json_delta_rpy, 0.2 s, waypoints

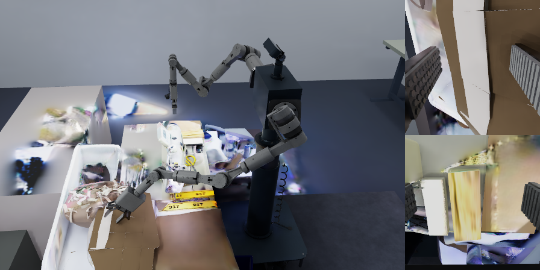R 460 -411 213, 2 -1 -100, 2 -100 1, 81. L 791 354 95, 66 -3 -75, -75 4 -66, 57. Camera 495 1561 1365, -9 -82 -56, -99 11 0

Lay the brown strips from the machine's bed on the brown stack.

{"right": {"position": {"x": -0.1, "y": -0.1, "z": -0.1}}, "left": {"position": {"x": -3.5, "y": 1.9, "z": 4.9}, "grip": 0.73}}
